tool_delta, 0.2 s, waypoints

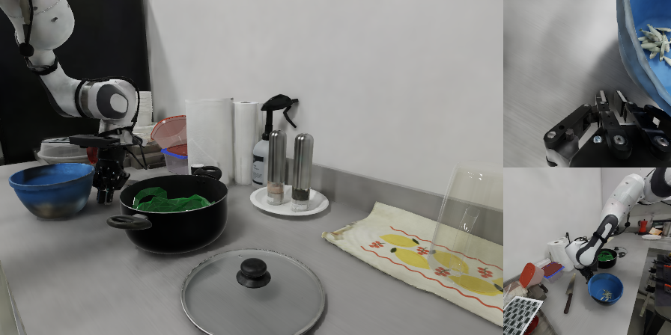R -416 354 828, -11 93 -34, -96 -1 29, 19. Camera 368, 1 29 96, 100 -2 0

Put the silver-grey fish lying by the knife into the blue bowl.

R496497493501500500481
